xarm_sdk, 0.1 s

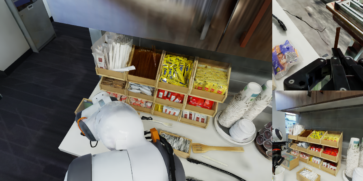R 374 95 140, -43 -72 -55, -85 52 -1, 5. Camera 128 22 947, 60 22 -77, 35 -94 1
arm.set_servo_cartesian([374.3, 95.2, 140.5, -179.2, -56.7, -122.0])
arm.set_gripper_position(44)

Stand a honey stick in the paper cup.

arm.set_servo_cartesian([378.9, 98.9, 132.6, -179.6, -56.0, -121.6])
arm.set_gripper_position(0)
